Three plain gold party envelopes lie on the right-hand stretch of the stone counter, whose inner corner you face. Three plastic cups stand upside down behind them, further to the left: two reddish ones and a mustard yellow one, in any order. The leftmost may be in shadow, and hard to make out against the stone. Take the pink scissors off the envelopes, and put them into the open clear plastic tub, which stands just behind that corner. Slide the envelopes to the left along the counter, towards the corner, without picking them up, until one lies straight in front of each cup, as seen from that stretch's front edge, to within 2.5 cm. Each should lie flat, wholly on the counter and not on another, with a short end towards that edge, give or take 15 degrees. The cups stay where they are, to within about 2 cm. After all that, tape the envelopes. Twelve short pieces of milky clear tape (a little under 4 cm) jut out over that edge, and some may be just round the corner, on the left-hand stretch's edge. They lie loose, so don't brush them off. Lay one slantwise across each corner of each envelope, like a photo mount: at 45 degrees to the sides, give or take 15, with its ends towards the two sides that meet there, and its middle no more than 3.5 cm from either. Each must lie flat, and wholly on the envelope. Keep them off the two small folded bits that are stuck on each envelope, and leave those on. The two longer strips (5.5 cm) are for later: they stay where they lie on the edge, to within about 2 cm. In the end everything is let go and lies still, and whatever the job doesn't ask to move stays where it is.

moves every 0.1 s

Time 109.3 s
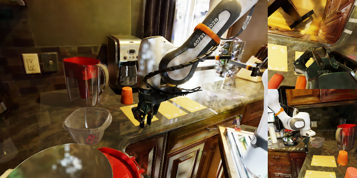C522 R519598385500600499425499434032e611461367

R476503452502447500500
R475504452501447500500
R475506452501447499500
R474507453501447499500
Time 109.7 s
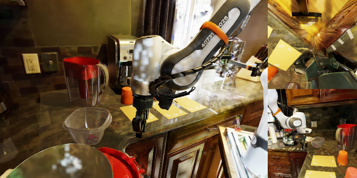C522 R514597371499600499464499407032e610461364

R473508452502447499500
R474509456502451499500
R476511459501455499500
R480517470501466499500
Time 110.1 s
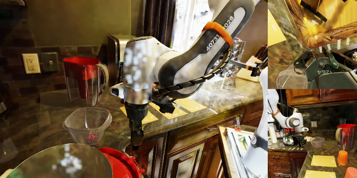C522 R508597357500600499515499401032e605462362

R484522480501475499500
R488524490501485500500
R490523495501492500500
R490519498501496501500
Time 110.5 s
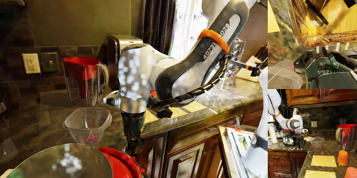C522 R507601352502600500533499406032e600465362

R490515498500497502500
R490511498500498502500
R490510499500498502500
R490509499
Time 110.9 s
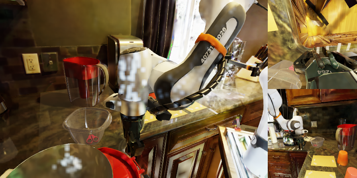C522 R506604352502600500534499406032e598465362

R491509499
R491509499
R491508499
R491507499
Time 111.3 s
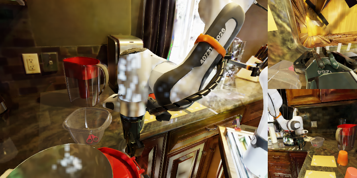C522 R506604352503600499535499406032e597466362

R491507499
R491507499
R493507499
R495505499
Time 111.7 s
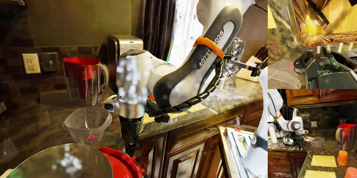C522 R505605352501600500536499407032e596466363

R497503500
R500500500
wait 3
R501499500
R501498500
R501498500500500500469
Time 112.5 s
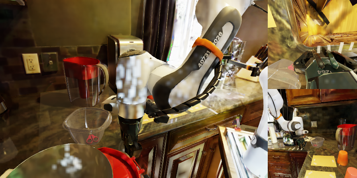C522 R504606352501600500536500407030e596466363

R501499500500500500469
R501493500500500500472
R502487500500500500482
R502480505500504499487
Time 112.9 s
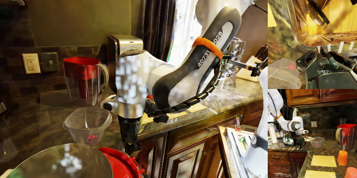C522 R503605352500600500536500407013e596466363

R502473510500508499487
R503475525500519499487
R503480538500530499490
R503486552499540498490
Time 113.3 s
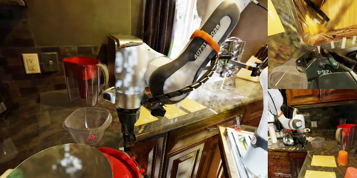C522 R501600359499600501519501402013e598465364

R503491560499547498490
R501492564499551498490
R500493563498553498490
R499494561498554498490
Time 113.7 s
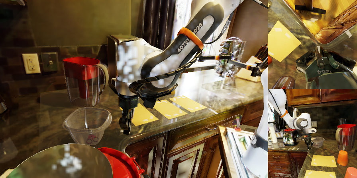C522 R501599380499600502469501405013e598465368

R497496560498554498490
R496498560498554498490
R494499560497555498490
R494500560497555498490
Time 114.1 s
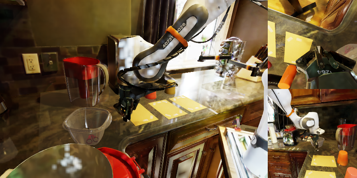C522 R500598401499600502424500435013e596467372

R493500561497554499490
R493500561498554499490
R492500560497554498490
R492501555497550498490
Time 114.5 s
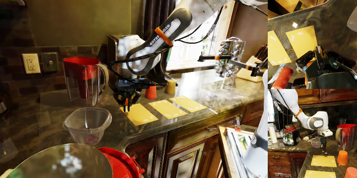C522 R499598421499600502401499483013e591470376

R491502550497546498490
R493506536497536499490
R494510523497527499490
R496511509497517499490
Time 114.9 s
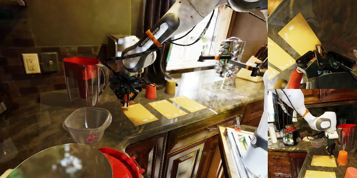C522 R498601434499600502401499517013e586475380

R497511501497510498490
R498508497497506499490
R498506496497504499490
R499502496497503500490
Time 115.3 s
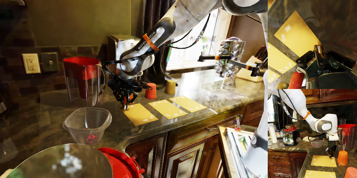C522 R497604435501600502402500521013e584477380

R499499496498503500490
R499498496498503500490
R499497496498503500490
R499497496498503500490
R499497496498503500490
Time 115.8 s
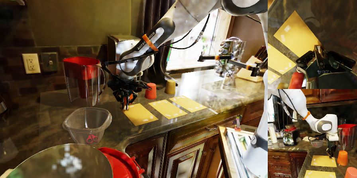C522 R497604435500600502402500522013e583477381

R499498496
R500498497
R501499497
R502499498
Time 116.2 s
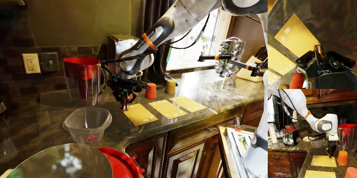C522 R497604434500600500403500524013e583477380

hold
hold
hold
hold
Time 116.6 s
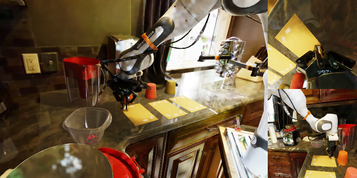C522 R497604434501600500403501524013e583477380

R500499500500500500519
R500499500500500500519
R500499500500500500519
R500498500500500500510
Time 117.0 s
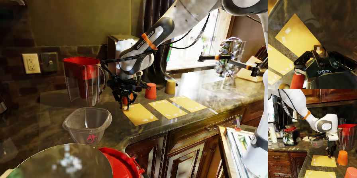C522 R497604434501600500403501524031e583477380

R500492500
R500487500
R501484495500496500500
R503482489500492500500
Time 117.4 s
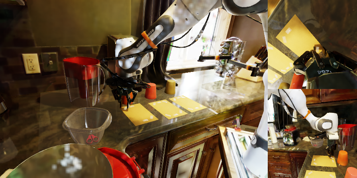C522 R496602434501600500403501523032e584476380

R507486474500481500500
R510490462500471500500
R515494447501460500500
R518496437501454501500
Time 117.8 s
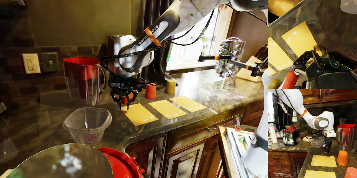C522 R496600423502600499400502496032e587474377

R518496432501450502500
R519496432501448502500
R519495433501447503500
R519495435502446503500
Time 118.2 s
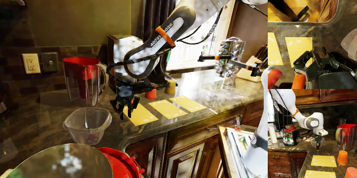C522 R499600401503600498414501448032e592469372

R519495436502446503500
R518495436502446503500
R517495436501447504500
R516496437501447504500
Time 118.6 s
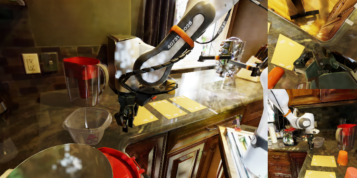C522 R502600380503600498452500412032e597466367

R516496438501447504500
R516496438501446504500
R515496438501446504500
R514496438502446504500
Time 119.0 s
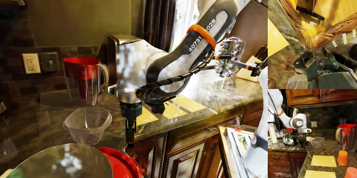C522 R506599359504600498502498400032e600464363

R513498444502450504500
R511499449501454504500
R508506464501464504500
R505511476501473504500
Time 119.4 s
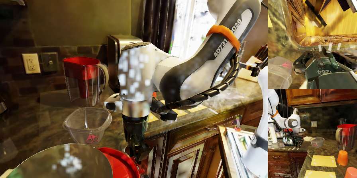C522 R509600343504600499542497409032e601464360

R502514490501483504500
R500515497501490504500
R498514500501493504500
R497511501501495504500
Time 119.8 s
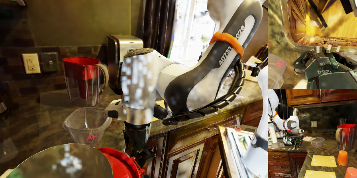C522 R510603341503600499549498413032e599465360

R497508501501495503500
R497506501501496503500
R496505501501496503500
R496505501501496504500
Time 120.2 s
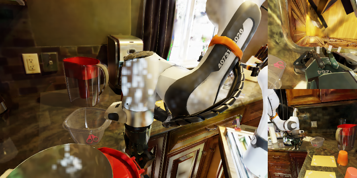C522 R510605341504600500550498413032e599465360

R495504501500496504500
R496503501500496504500
R496503501500497503500
R497503501500497503500
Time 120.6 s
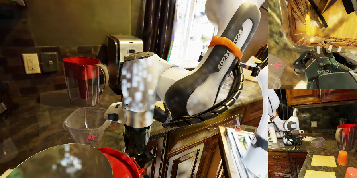C522 R510605341503600499550498413032e598465360

R497503501500497503500
R498502501501497503500
R499502501501498502500
hold
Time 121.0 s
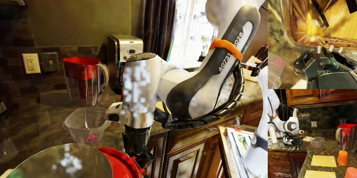C522 R509606341500600500552500415032e598465360

hold
hold
hold
R502499500
R502497500
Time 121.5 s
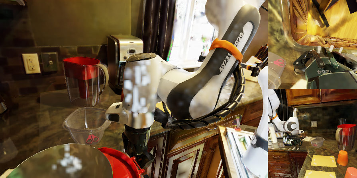C522 R509606341500600500553500415032e598465360

R502498500500500500468
R502498500500500500468
R502492500500500500471
R503486500500500499481
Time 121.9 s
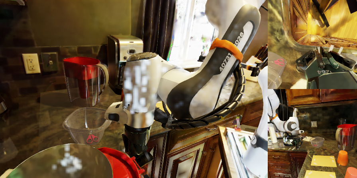C522 R509605341500600500553500415013e598465360

R503479508500502499487
R504472515500504499487
R506474536500510499487
R508479553499514499490
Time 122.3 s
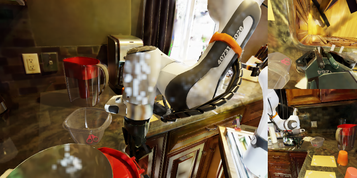C522 R508602345499600501550501414013e601464361

R511485573499520498490
R513490586499523498490
R513492591499525498490
R512492591498525498490
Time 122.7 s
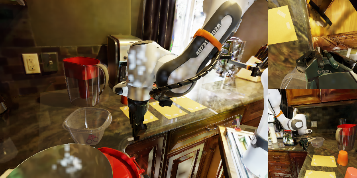C522 R510600371499600502531502405013e604463365

R511491589498526499490
R510491587498526499490
R507491586498526499490
R504492586497526499490
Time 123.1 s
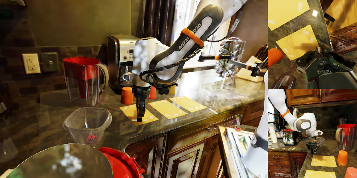C522 R515599404499600502502502400013e605463372

R501494587497527499490
R499497588497527499490
R497500582497525498490
R496503575497523498490
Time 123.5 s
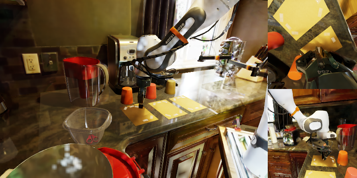C522 R518598431499600502477502403013e602465378

R493507555497518498490
R492511538497514498490
R491512518497509498490
R491511506497506499490
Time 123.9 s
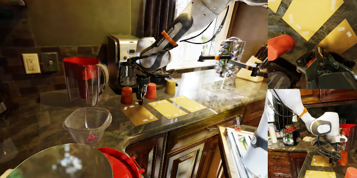C522 R519602444500600502466502406013e597469383

R491507499498504499490
R492505498498504500490
R492501498498503500490
R492499499498503500490
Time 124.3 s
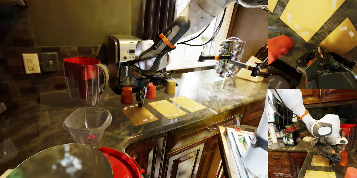C522 R519605444501600501466501406013e595470384

R491497499499503501490
R491497499499503501490
R492497499499503501490
R492497498499503501490
R493497499
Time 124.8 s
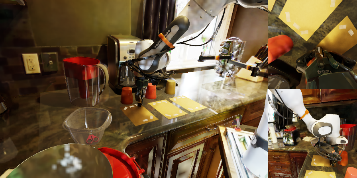C522 R517604444500600501464501407013e595471384

R496498499
hold
hold
R502500500
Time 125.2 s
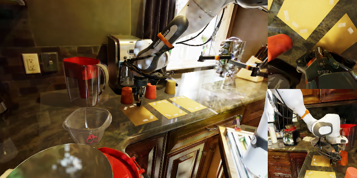C522 R516604444499600501463500407013e594471384

R502500500
hold
hold
hold
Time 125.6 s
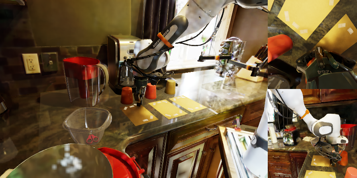C522 R516604444500600500463500407013e594471384

hold
R505500498
R509500497
R509500497
R509499497
R507498497
R506498497
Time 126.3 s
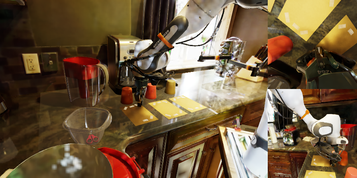C522 R517604444501600500462500407013e594471384

R505497497500499500519
R505497497500499500519
R505496497500499500519
R504496498500499500510
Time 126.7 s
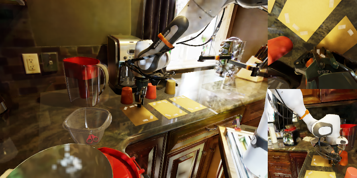C522 R518604444501600500462500407031e594471384

R503490498
R502485499
R502483493500498500500
R502483487500497500500
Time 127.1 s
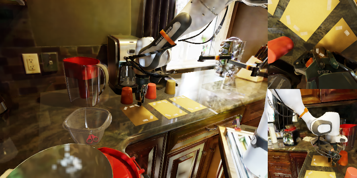C522 R518601443500600499462500407032e596469383

R503488467500493501500
R503493449501491501500
R504497429501487502500
R503498417502486503500
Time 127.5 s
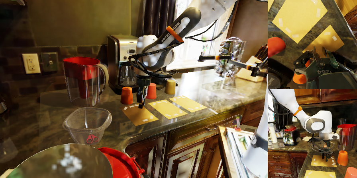C522 R519599427500600498472498404032e602465378

R503498411502485504500
R504498410502485504500
R504497411502486505500
R504497413502486505500
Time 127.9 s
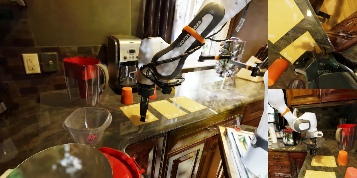C522 R519599398497600497488497401032e609462370

R503496414502486505500
R502496415502486505500
R500496415502486506500
R499497414502486506500
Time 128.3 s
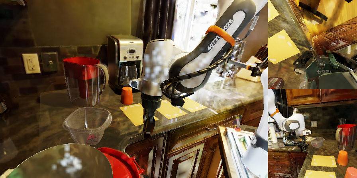C522 R520599371494600497504497400032e614460364

R499498414502486506500
R499498413502486505500
R498498413501486505500
R496498413501486505500
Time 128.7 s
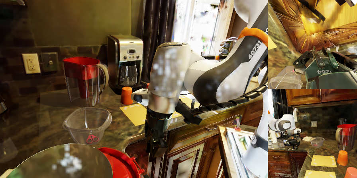C522 R521598343492600496520498402032e616459359

R495500419501488505500
R493503425500489505500
R490510442500492504500
R488518456499494503500
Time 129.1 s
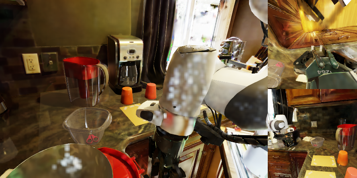C522 R523598323488599497532501405032e615460356

R486521473499497501500
R486521484
R485517489
R486513491
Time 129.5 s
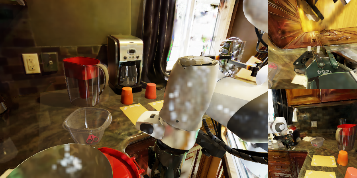C522 R523603319489599496534500406032e610461355

R486509492
R486507493
R486506494
R486506494
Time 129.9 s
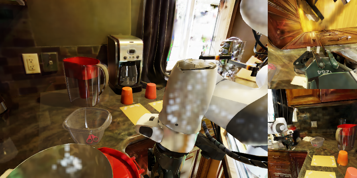C522 R523604319489599496535500406032e609461355

R487506495
R487505495
R487504495
R487504495
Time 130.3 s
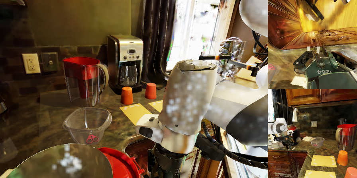C522 R523604319489599496535500406032e608462355

R487504495
R489504496
R492504496
R496502497
